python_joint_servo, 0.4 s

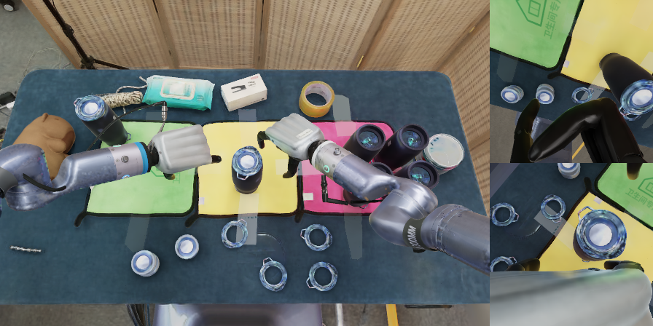R joints 84 -60 -7 -86 -65 25 20, 486 -79 208, -26 32 -91, 79 61 -1, 77, tips -10 84 131, -20 147 143, -27 81 91, -40 84 74, -56 80 64. L joints -75 -58 -2 -77 125 35 -29, 461 101 218, -19 -7 -98, 39 -92 0, 86, tips 21 76 136, 32 148 144, 34 79 85, 49 83 74, 61 81 59. Camera 229 -18 865, 35 1 -94, 3 -100 0
right.servo_j([1.469, -1.055, -0.119, -1.494, -1.131, 0.433, 0.350])
right.gripper.move(0.077)
right.move_thumb(-0.010, 0.084, 0.131)
right.move_index(-0.020, 0.147, 0.143)
right.move_middle(-0.027, 0.081, 0.091)
right.move_ring(-0.040, 0.084, 0.074)
right.move_little(-0.056, 0.080, 0.064)
left.servo_j([-1.310, -1.015, -0.038, -1.343, 2.178, 0.619, -0.509])
left.gripper.move(0.086)
left.move_thumb(0.021, 0.076, 0.136)
left.move_index(0.032, 0.148, 0.144)
left.move_middle(0.034, 0.079, 0.085)
left.move_ring(0.049, 0.083, 0.074)
left.move_little(0.061, 0.081, 0.059)

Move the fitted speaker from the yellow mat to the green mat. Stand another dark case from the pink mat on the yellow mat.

right.servo_j([1.324, -0.972, -0.135, -1.498, -1.408, 0.514, 0.486])
right.gripper.move(0.087)
right.move_thumb(-0.011, 0.083, 0.132)
right.move_index(-0.020, 0.148, 0.143)
left.servo_j([-1.418, -1.126, -0.088, -1.295, 2.126, 0.485, -0.488])
left.gripper.move(0.093)
left.move_index(0.033, 0.148, 0.144)
